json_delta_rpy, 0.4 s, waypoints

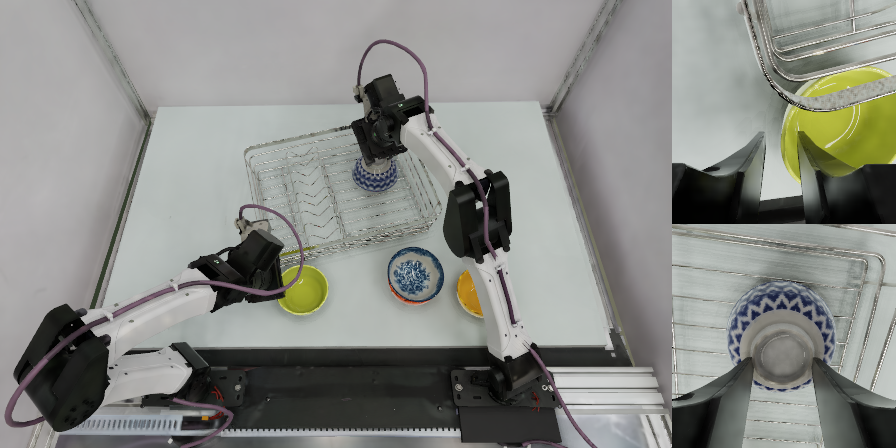R 514 -74 101, 48 20 -86, 39 -92 0, 48. L 196 154 54, 49 -15 -86, 7 -98 21, 26. Camera -176 -5 945, 51 3 -86, 1 -100 -3

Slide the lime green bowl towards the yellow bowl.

{"right": {"position": {"x": -1.6, "y": -2.0, "z": -4.0}, "rotation": {"roll": 0.0, "pitch": 0.9, "yaw": -0.5}, "grip": 0.06}, "left": {"position": {"x": -1.0, "y": -0.3, "z": -1.4}, "rotation": {"roll": 0.1, "pitch": 0.2, "yaw": -0.1}}}
